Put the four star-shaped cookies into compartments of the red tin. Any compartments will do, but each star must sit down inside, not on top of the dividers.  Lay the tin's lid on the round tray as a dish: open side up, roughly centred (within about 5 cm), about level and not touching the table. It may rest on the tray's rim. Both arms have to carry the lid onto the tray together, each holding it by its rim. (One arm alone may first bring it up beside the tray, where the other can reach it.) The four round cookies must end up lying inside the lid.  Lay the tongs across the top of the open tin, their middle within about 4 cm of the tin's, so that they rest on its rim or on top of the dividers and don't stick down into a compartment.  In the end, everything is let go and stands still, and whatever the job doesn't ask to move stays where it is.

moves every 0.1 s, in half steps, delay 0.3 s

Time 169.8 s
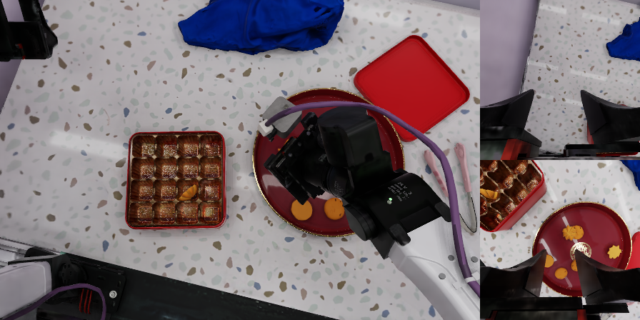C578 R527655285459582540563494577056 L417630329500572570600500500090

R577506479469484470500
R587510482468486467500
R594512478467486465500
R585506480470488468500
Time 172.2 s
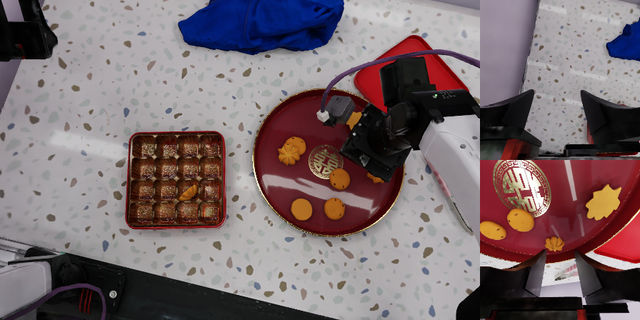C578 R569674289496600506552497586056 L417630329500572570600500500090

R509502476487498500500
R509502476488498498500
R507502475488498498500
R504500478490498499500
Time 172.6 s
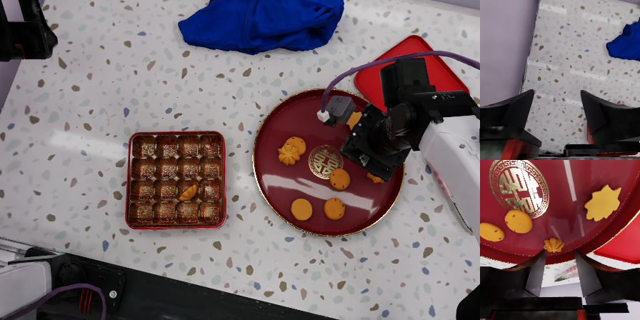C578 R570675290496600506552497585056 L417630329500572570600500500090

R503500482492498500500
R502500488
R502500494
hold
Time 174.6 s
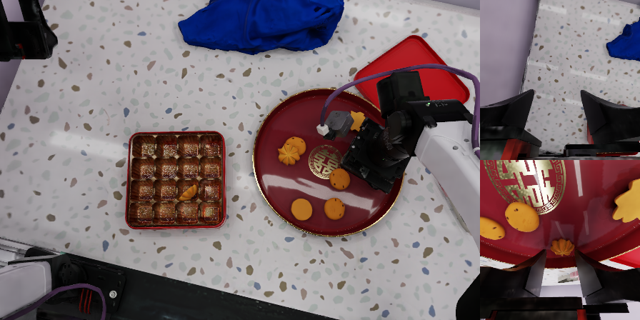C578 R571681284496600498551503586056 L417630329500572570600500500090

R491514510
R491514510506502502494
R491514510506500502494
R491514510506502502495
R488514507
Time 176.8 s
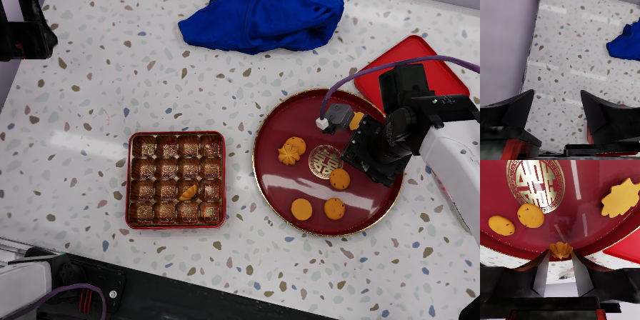C578 R565669285491599506552500586043 L417630329500572570600500500090

R401448489523510536490
R397450496526510539490
R399446501528510538490
R394442506532510541490
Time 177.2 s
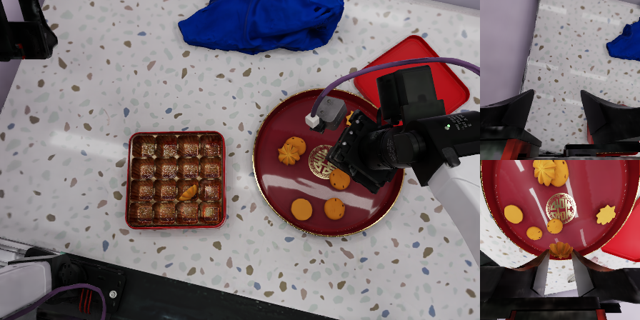C578 R552659282477596517554499584043 L417630329500572570600500500090

R391440509535510542490
R395446510534510539490
R392446511535508542490
R389442515537510543490
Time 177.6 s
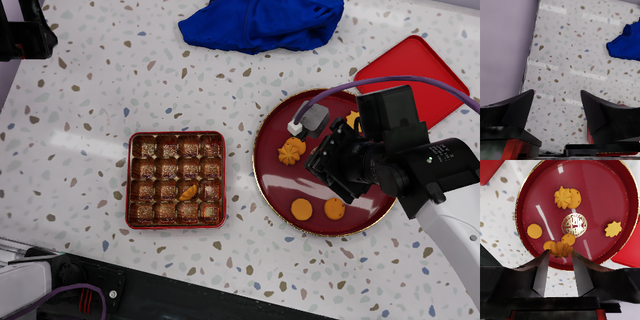C578 R539657280465590526557499582043 L417630329500572570600500500090

R395442516535510542490
R391438515537510544490
R390434519539510545490
R398436519537512543490
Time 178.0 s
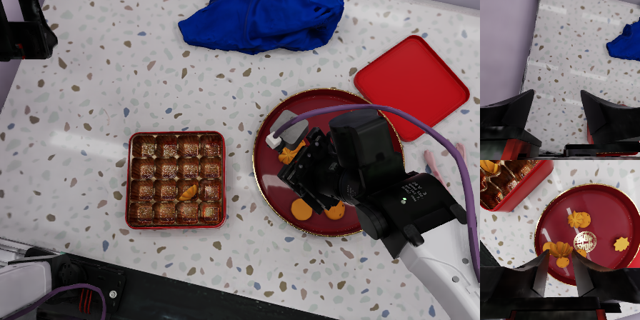C578 R526656277455582535560498580043 L417630329500572570600500500090

R396434521539512543490
R395430523541514546490
R399428522541514546490
R396424521540514548490
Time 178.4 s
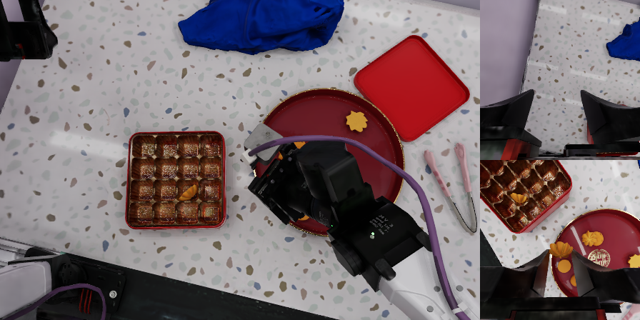C578 R512656275445572543561499579043 L417630329500572570600500500090

R393420524542516548490
R399426524540516548490
R397438521535516544490
R400446520531516543490
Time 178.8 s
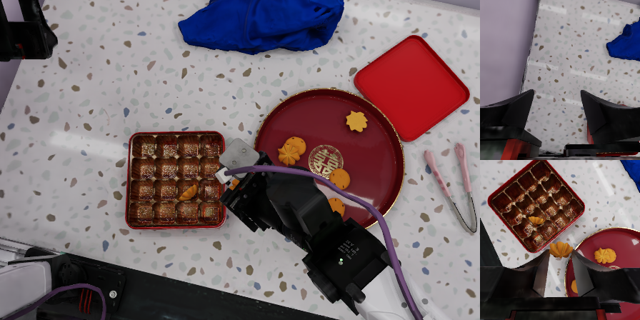C578 R498654273437558552563499578043 L417630329500572570600500500090

R402444519530514540490
R404448515524512537490
R412450513520512529490
R420448516517510526490
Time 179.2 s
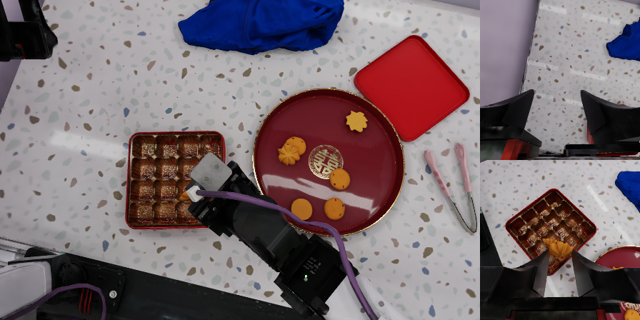C578 R484655273433545559565498576043 L417630329500572570600500500090

R425436519517510526490
R437424523517508528490
R449430522515508525490
R459442519514506523490
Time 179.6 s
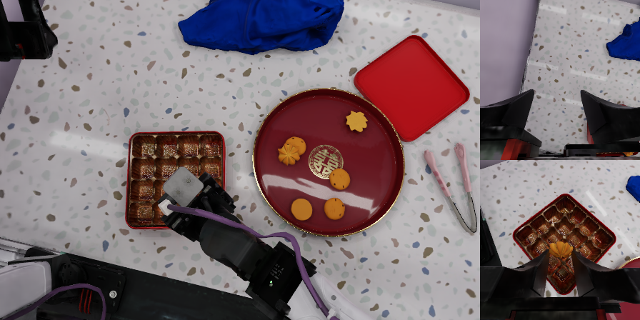C578 R475660271433543561566497575043 L417630329500572570600500500090

R461448518514506523490
R462452516512506522490
R464450514512504522490
R464448514512504522490
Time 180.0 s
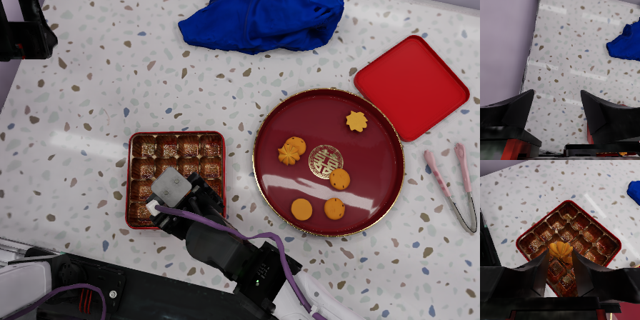C578 R472661272433541562567497574043 L417630329500572570600500500090

R464448514514504523490
R467448513512504522490
R469444514512504522490
R473442513513504521490
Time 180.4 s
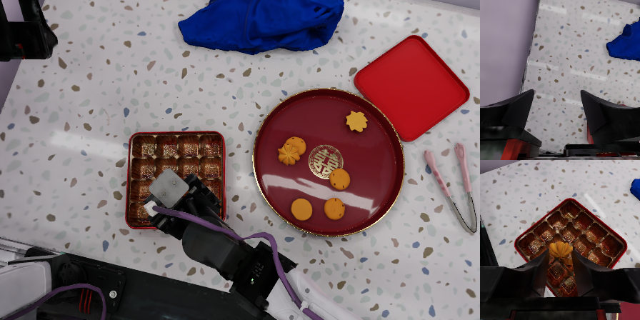C578 R470663272433540563568497574043 L417630329500572570600500500090

R473440513513504521490
R473442513511504520490
R476444511511504520490
R476446511509502517490
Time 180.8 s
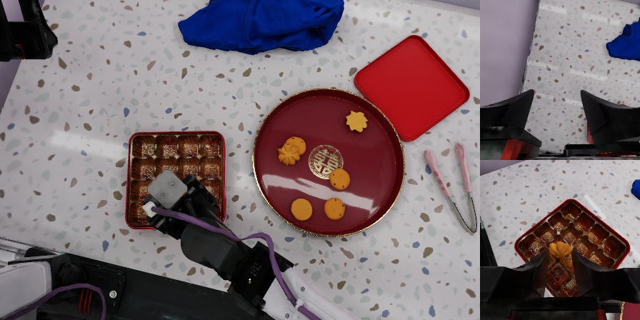C578 R470663272433539563568497573043 L417630329500572570600500500090

R480454511508502515490
R487466509505502510490
R495484503
hold
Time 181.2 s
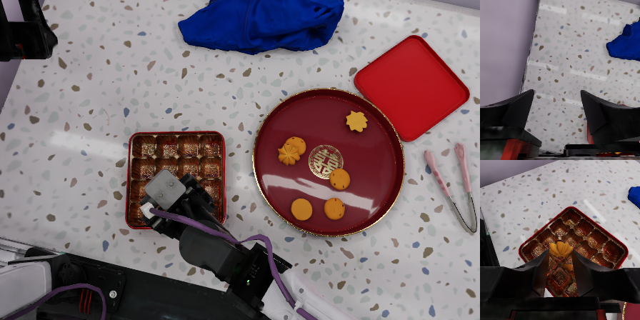C578 R467658273432533565569499573043 L417630329500572570600500500090

hold
hold
hold
hold
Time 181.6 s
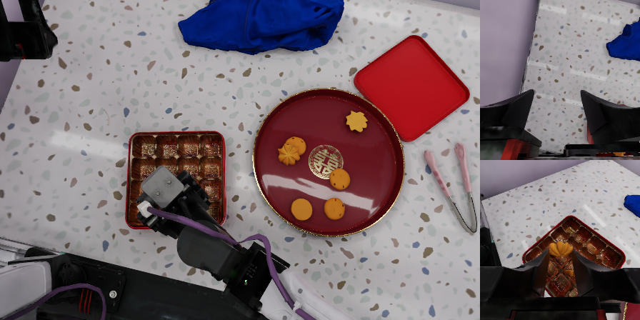C578 R466656274431530566569500572043 L417630329500572570600500500090

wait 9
R502518499
R504534499
R502548499
R504560499
R502566499
R504560499
R502540501
R502526501
R502520499
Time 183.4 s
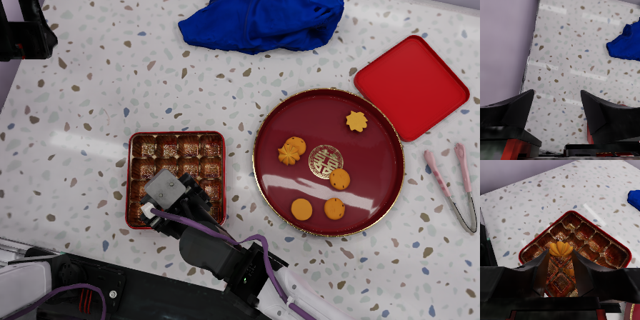C578 R466662274432531566569500572043 L417630329500572570600500500090

R504522499
R504524499
R504524499
R504524499499500498514
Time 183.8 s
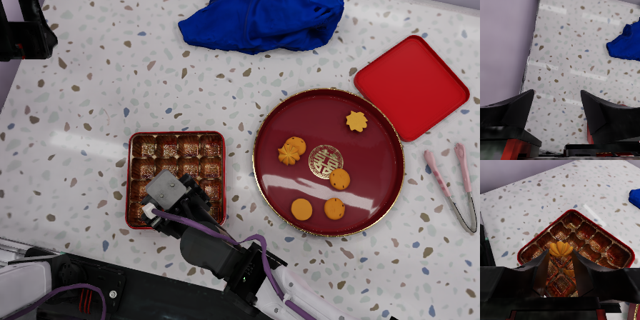C578 R466662274431529566569500572043 L417630329500572570600500500090

R504524499499500498514
R504524499499500498512
R505522497
R504514499
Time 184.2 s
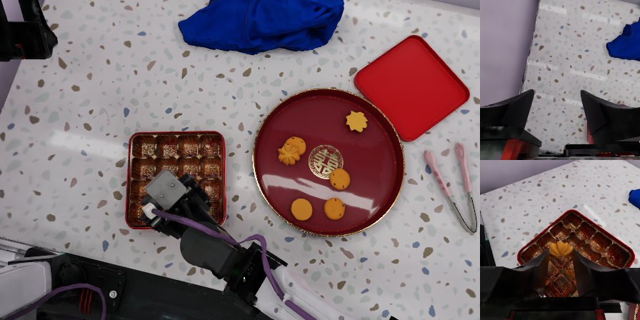C578 R466662274431529566569500572056 L417630329500572570600500500090

hold
hold
R499482502
R500466500
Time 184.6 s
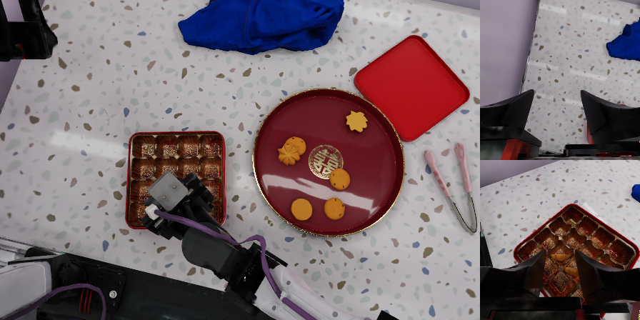C578 R466665274432531566569500572056 L417630329500572570600500500090

R511440505
R522414509
R544406521502494494500
R564414532502488488500
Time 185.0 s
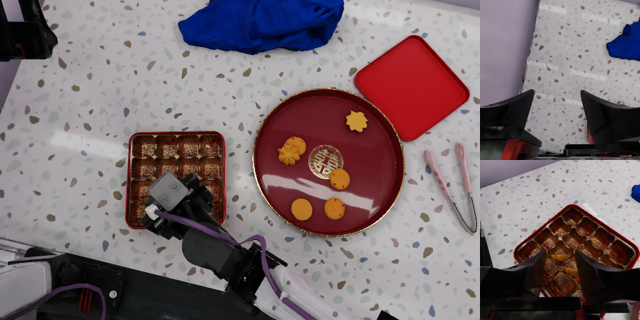C578 R467666273432532566569499572056 L417630329500572570600500500090

R558444530500486485500
R561472525495476474500
R560486516494466465500
R568484516494460458500
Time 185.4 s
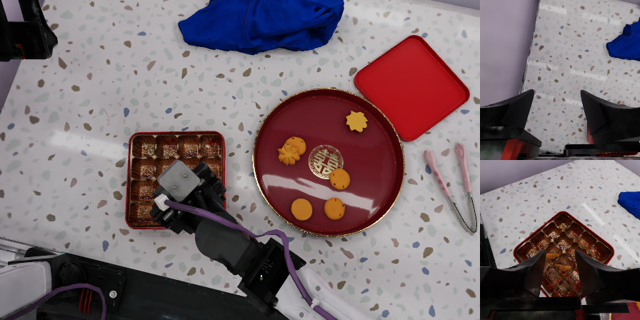C578 R476655279433533566570498572056 L417630329500572570600500500090

R578474519494458458500
R579474515494454457500
R579482507492452456500
R581490501491450453500
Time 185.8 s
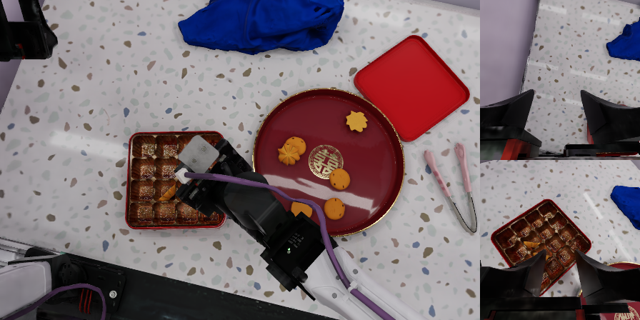C578 R487656284432547557560490579056 L417630329500572570600500500090

R584498498489450453500
R586504499485450452500
R589516497483452451500
R592528494480452450500
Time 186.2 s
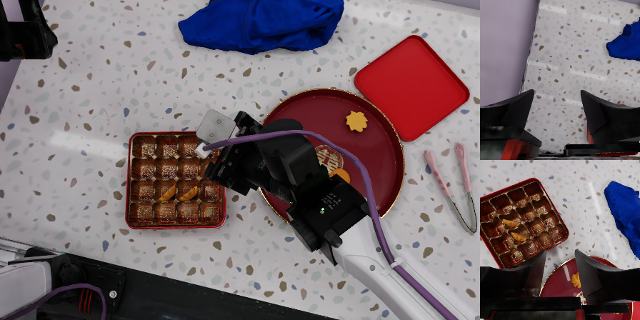C578 R499652291434561545543481588056 L417630329500572570600500500090

R593530488478452449500
R593522488479452452500
R593518490479454452500
R596516487479454452500
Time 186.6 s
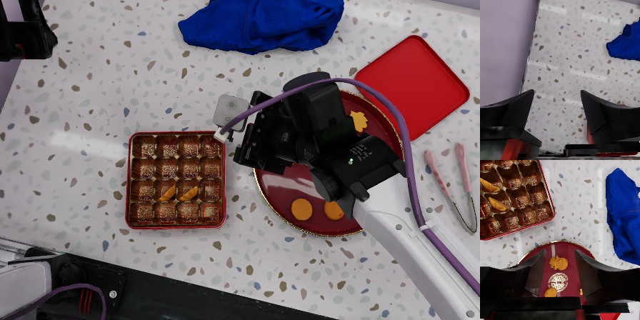C578 R512654297443576532522476595056 L417630329500572570600500500090

R599516490479456452500
R603518489478456449500
R605518490478458449500
R606518488478458449500
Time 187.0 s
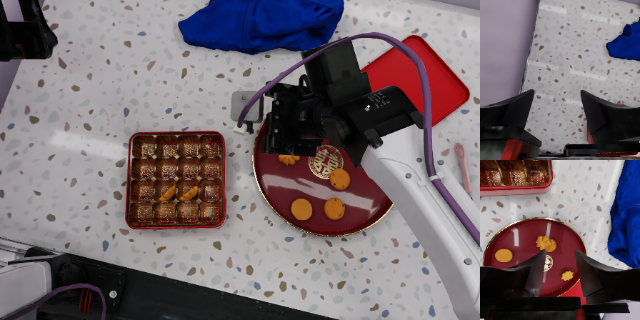C578 R524656302456588519499478598056 L417630329500572570600500500090

R606518488478458449500
R608518489478458449500
R607520490478460447500
R603528491480468461500
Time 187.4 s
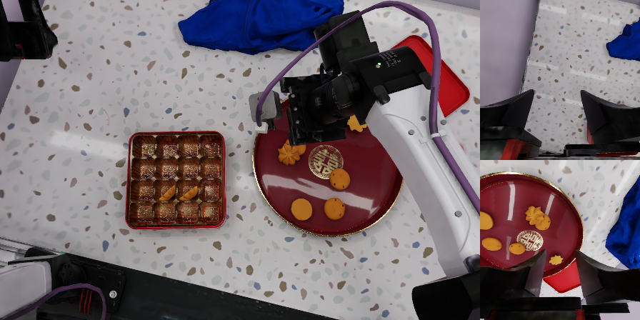C578 R537659307474596509478485596056 L417630329500572570600500500090

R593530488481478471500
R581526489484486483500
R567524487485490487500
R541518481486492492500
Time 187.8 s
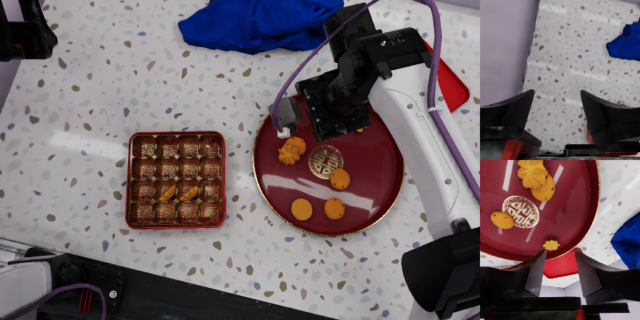C578 R550665311491600503462493592056 L417630329500572570600500500090

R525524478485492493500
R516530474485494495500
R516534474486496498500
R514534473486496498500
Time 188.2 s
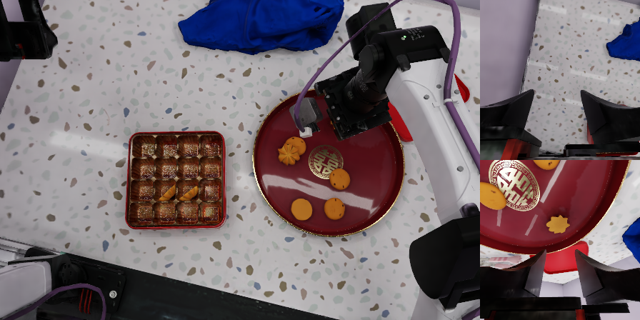C578 R558667313495600503460495591056 L417630329500572570600500500090

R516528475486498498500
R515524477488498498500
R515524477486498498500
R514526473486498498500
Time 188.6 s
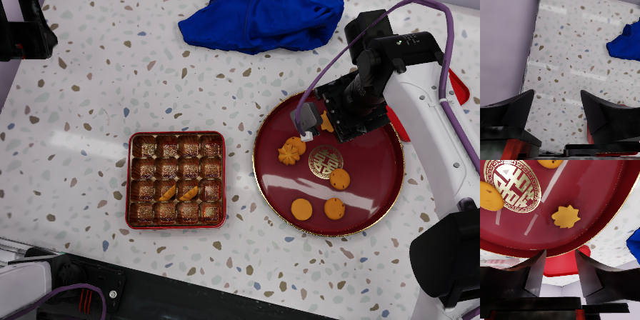C578 R559671313495600502458496591056 L417630329500572570600500500090

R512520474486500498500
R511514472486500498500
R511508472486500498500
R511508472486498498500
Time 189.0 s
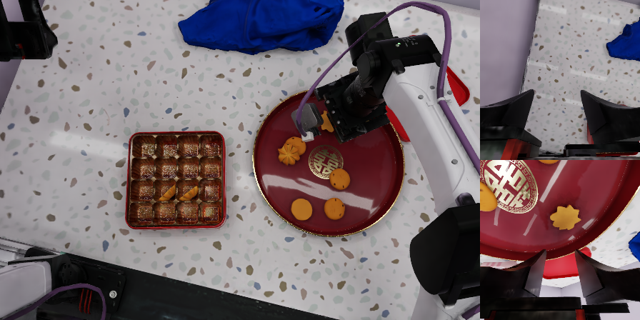C578 R559673313495600502458496591056 L417630329500572570600500500090

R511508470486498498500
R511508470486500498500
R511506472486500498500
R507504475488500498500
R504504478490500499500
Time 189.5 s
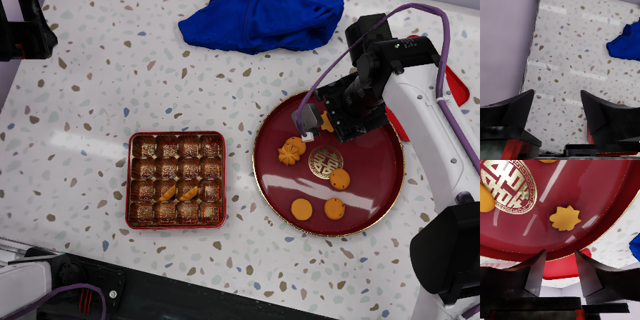C578 R560674313495600502458496591056 L417630329500572570600500500090

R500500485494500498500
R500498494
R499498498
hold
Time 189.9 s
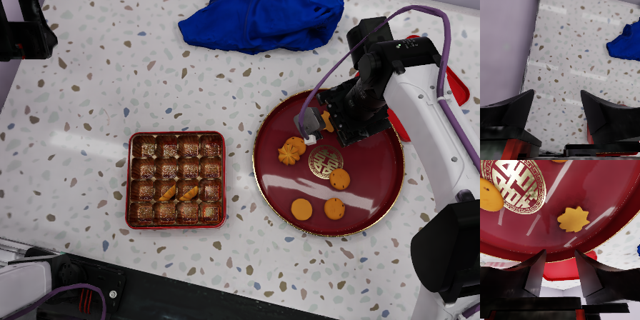C578 R561675311496600497458501591056 L417630329500572570600500500090

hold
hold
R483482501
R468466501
